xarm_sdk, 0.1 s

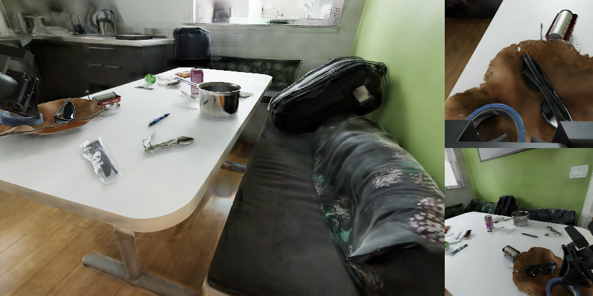R 286 292 61, 59 54 -60, 58 -80 -15, 31. Camera 190 -508 299, 68 55 -48, 65 -76 4
arm.set_servo_cartesian([285.7, 291.9, 60.5, -165.7, -51.7, 24.4])
arm.set_gripper_position(353)

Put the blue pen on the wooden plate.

arm.set_servo_cartesian([300.8, 267.9, 107.4, -168.0, -50.7, 24.3])
arm.set_gripper_position(471)
